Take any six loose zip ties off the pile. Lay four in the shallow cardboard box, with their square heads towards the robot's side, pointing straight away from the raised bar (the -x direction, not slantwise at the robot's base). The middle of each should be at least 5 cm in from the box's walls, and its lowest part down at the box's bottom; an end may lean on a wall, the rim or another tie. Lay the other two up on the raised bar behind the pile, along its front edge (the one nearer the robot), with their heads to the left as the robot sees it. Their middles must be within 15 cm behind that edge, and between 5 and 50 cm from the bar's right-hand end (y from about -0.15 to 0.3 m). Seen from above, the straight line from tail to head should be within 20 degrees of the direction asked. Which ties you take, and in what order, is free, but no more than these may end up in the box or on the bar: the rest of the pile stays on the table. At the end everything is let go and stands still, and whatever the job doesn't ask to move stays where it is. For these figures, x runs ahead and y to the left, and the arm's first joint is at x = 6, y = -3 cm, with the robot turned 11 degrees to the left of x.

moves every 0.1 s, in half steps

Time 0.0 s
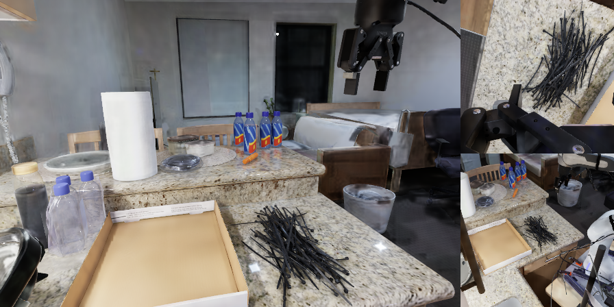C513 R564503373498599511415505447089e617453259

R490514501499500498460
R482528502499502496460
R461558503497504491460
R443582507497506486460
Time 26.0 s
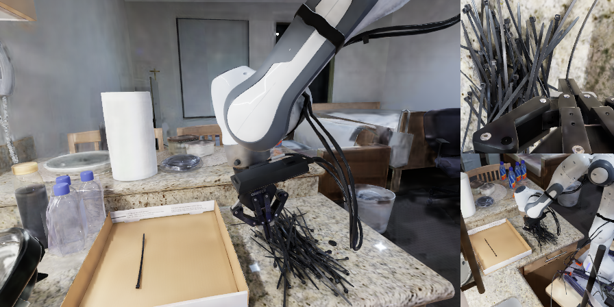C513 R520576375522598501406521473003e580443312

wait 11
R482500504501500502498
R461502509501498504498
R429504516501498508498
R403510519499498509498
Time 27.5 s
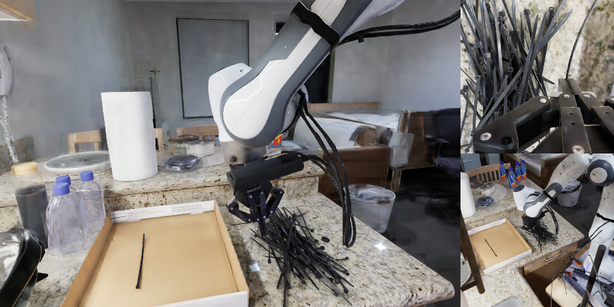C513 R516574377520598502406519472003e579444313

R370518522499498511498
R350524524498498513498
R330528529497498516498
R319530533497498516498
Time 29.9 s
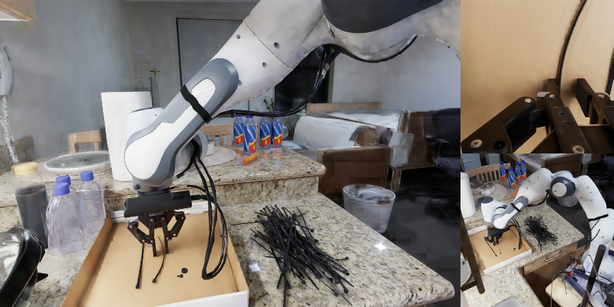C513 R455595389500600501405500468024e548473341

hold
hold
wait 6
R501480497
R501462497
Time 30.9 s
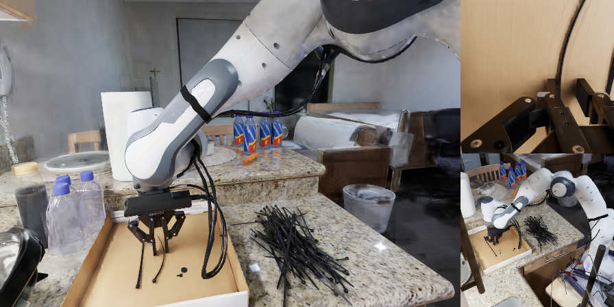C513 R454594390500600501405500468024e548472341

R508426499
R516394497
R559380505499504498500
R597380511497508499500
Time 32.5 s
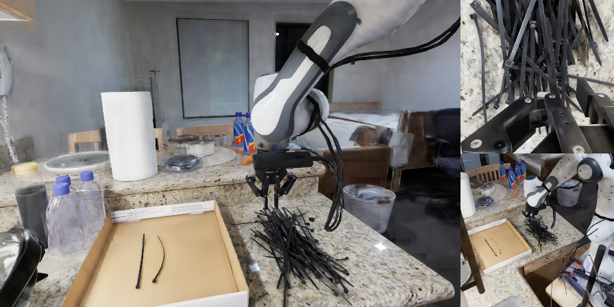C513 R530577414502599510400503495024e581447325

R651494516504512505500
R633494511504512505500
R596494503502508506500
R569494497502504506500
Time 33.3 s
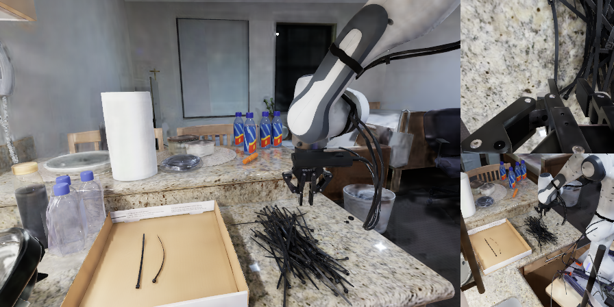C513 R553577418502599512400502503024e587445322

R504492486
R504492488
R506494492
R502496495
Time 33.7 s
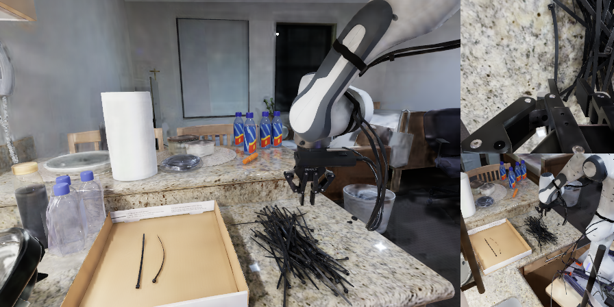C513 R553576417501599512400500502024e587444320

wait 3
R497502503
R497502503
R499502503
R499502503
R499502503
R499502503
R499502503
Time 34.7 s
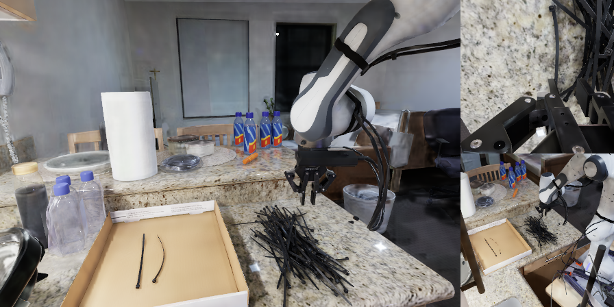C513 R554576416501599512400500502024e588444320

R499502503
R499502503
R499502503
R499502503
R499502503
hold
R499500504
R499500504
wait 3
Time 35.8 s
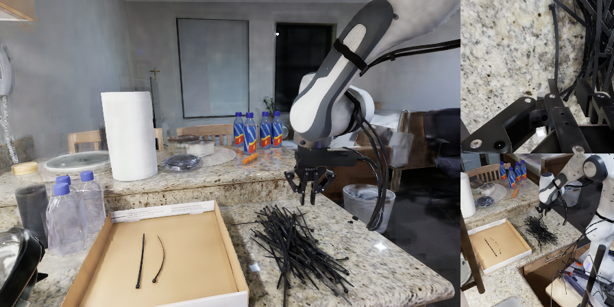C513 R553576417501599512400500502024e587444321

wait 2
R500516500
R501530502
R501554504
R504566505500502500500
R504562505
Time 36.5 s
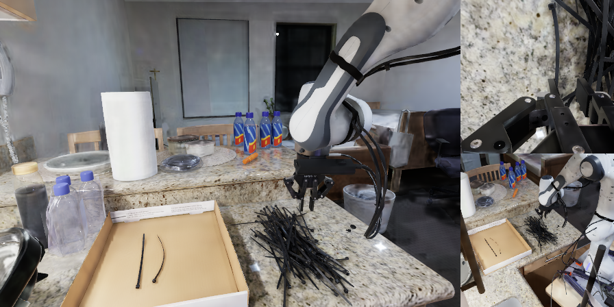C513 R553583418500599512400500502024e586446325

R506556504
R506544504
R504536507
R504528507
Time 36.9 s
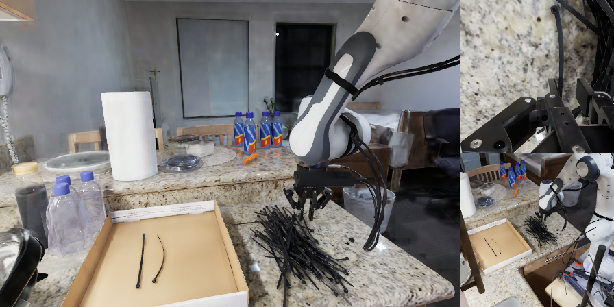C513 R553590418499599512400499502024e584448330

R504520507
R506516506
R506516506
R506518506
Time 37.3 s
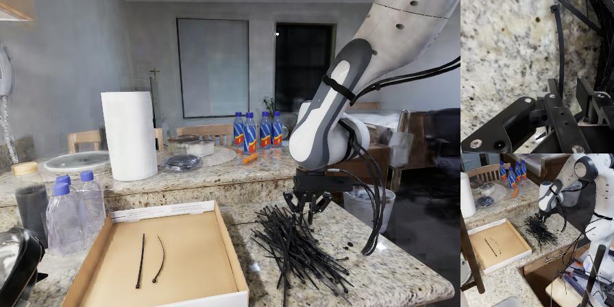C513 R553593418499599511400499502024e584449333

R508516506
R508514506
R508512506
R508508506
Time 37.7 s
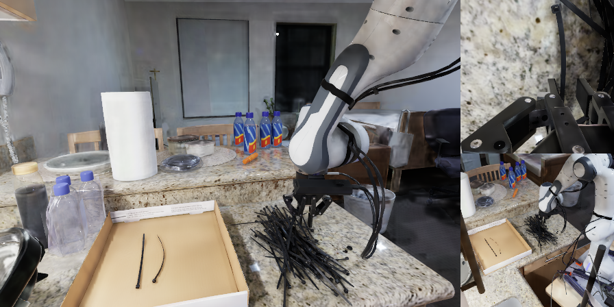C513 R553595418499599511400499502024e583450334

R508504506
R508502506
R508500504
R505500502
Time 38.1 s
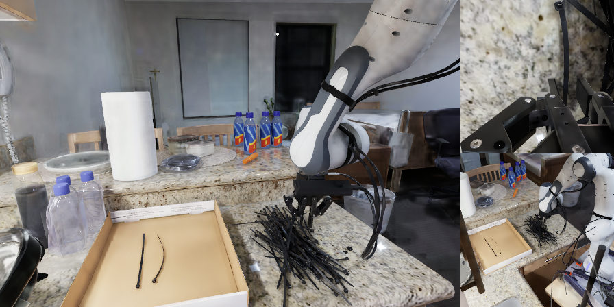C513 R554595419500599512400499503024e583450335

hold
hold
hold
hold
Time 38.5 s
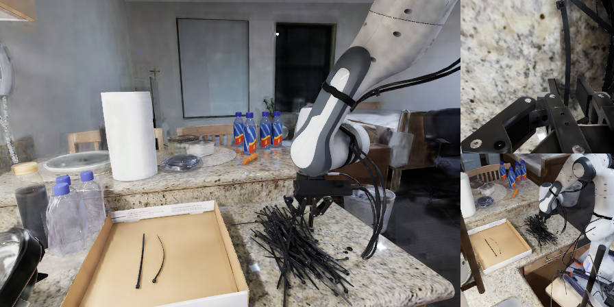C513 R554595419500599512400500503024e583450335

hold
hold
hold
hold
R502500499498500501476
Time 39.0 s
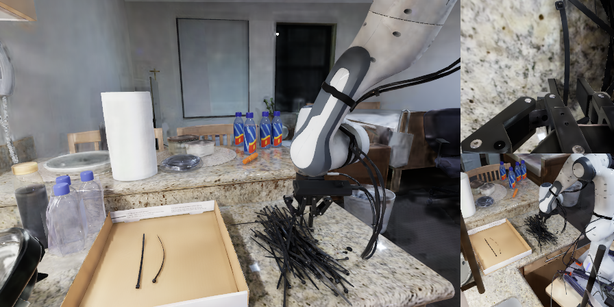C513 R554595419501599512400500503022e583450335

R502500499498500501476
R502500499498500501480
R502500499498500501489
hold
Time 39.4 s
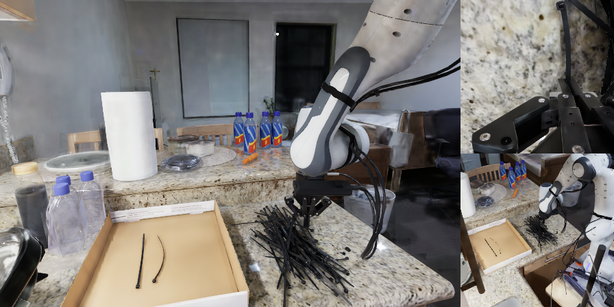C513 R554595419501599512400500503004e583450335

hold
hold
hold
hold
hold
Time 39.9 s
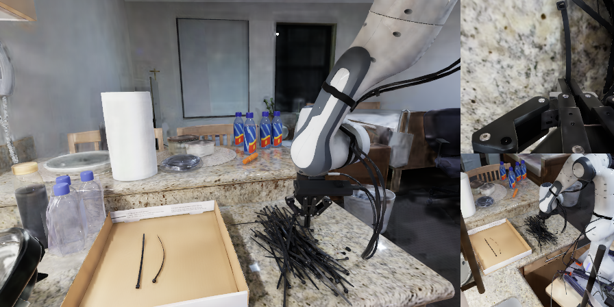C513 R554595419500599512400500503004e583450335

hold
R497490499
R497480499
R497460499
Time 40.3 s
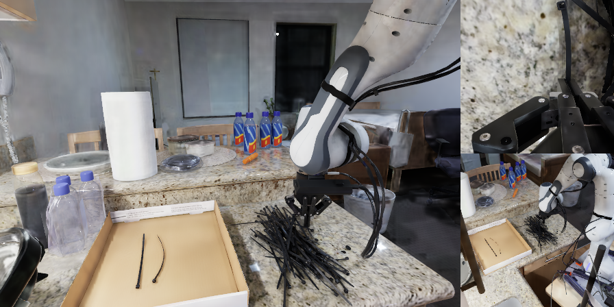C513 R554595419500599511400500503004e583450334

R499442496
R501420496
R502402493
R503402490
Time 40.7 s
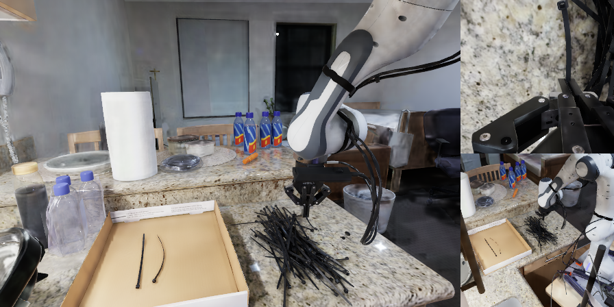C513 R553586420500599511400500503004e585448330

R502410489
R504438486
R504464488
R504484488
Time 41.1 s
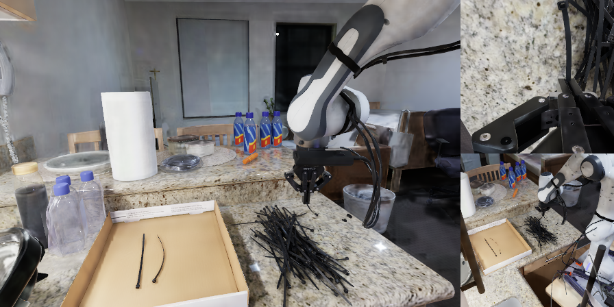C513 R553577420500599511400500503004e587445323

R502494489
R503496490
R503494490
R503494490
R503494490
R503496490
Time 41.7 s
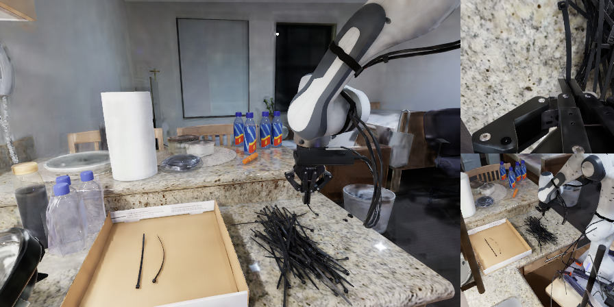C513 R554577419500599511400500503004e587445323

R502496493
R501498497
hold
hold
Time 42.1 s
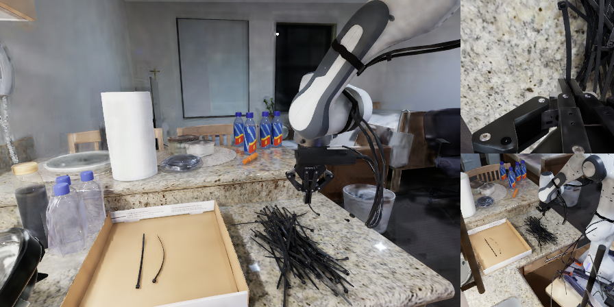C513 R554576419500599511400500503004e587444321

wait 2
R479502495
R457502487500498500496
R428504476500496500496
R406504467500496500496
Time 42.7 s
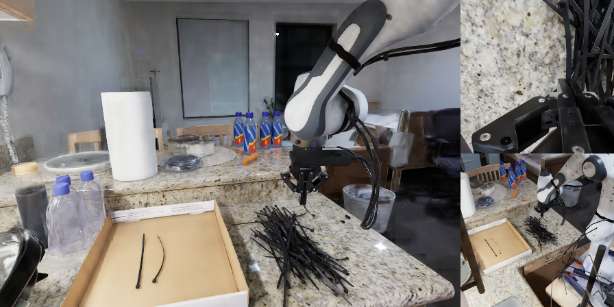C513 R548576416500599511400500500004e586445321

R380506459499494498496
R364508454499494498496
R350508452499492498496
R343510455499492496496
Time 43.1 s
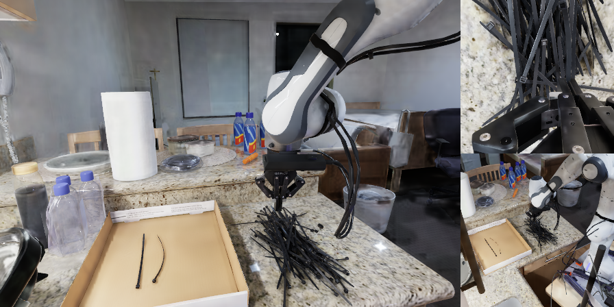C513 R528576407498599511400498496004e583445320

R338512459499492496496
R335516462500490494496
R333518464500490494496
R331520465500490494496
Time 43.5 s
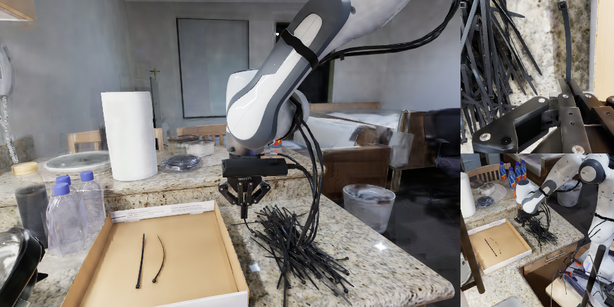C513 R504576397497599510401498489004e576447322

R330520466499492496496
R328522466499492496496
R333528469501492496496
R338536471501492496496
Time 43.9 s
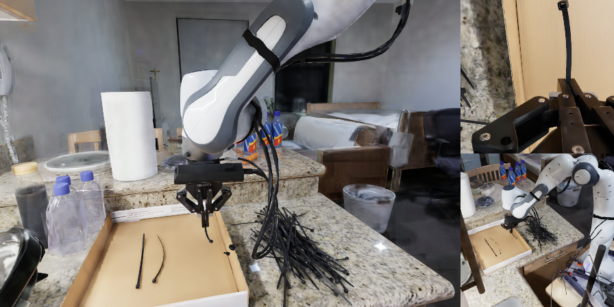C513 R481576388496600508401498483004e567452326

R364560481501494496496
R389582490501496496496
R427594504502498493496
R456598513502500495496
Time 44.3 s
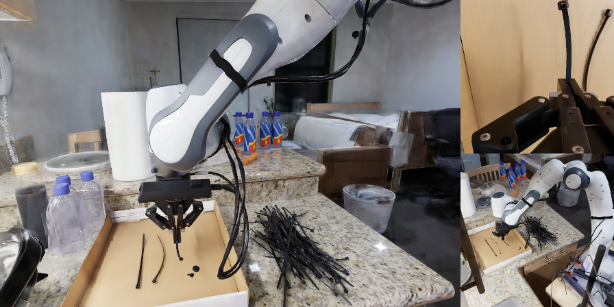C513 R467585383497600506402498480004e558458331

R473582520505502496496
R480566522506502498496
R482544521508502497496
R481528519508502499496
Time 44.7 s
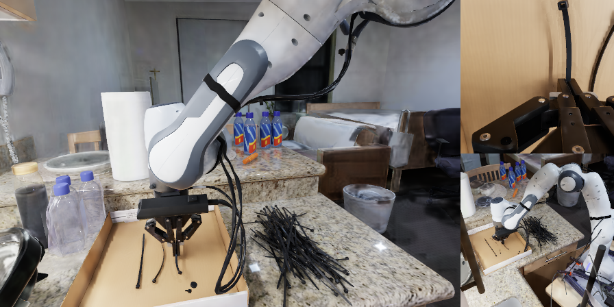C513 R466592384498600505402499480004e555462335

R482520517508502499514
R484518516508502499513
R486518515508502499512
R487518517508502499500
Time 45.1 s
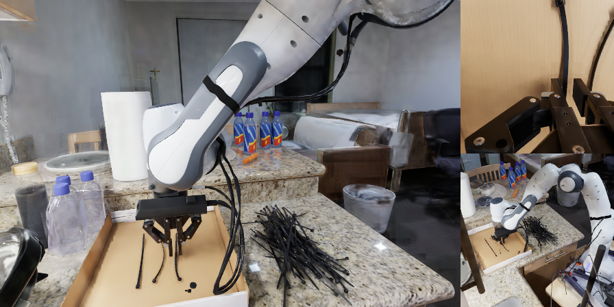C513 R465592385498600507402499480017e554463335

R487518513
R490514508
R493508504
R497502503
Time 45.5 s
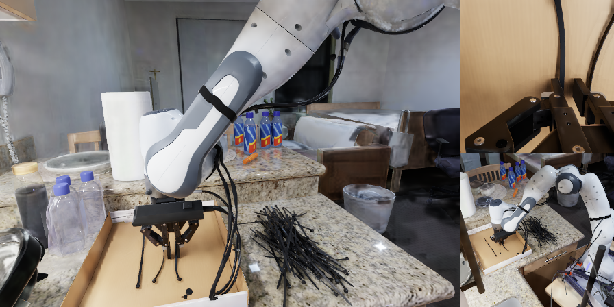C513 R464595386498600509402500481017e552465335

hold
R503496501
R504496499
R504498499
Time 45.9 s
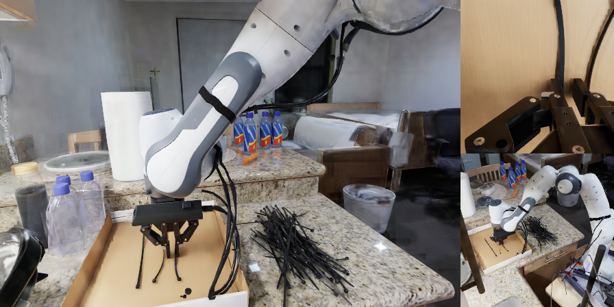C513 R463595386498600509402500481017e552465335

R503498497
R503498497
R504498499
R503498497
R504498499
R503498497
R503498497
R503498497
R504498499
R503498497
R503498497
R503498497
R504498499
R504498499
R504498499
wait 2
R500484500
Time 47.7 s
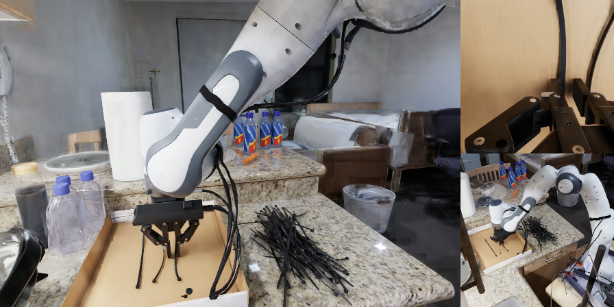C513 R464594386498600509402500481017e552464335

R500468500
R504436501
R510408499
R544394500
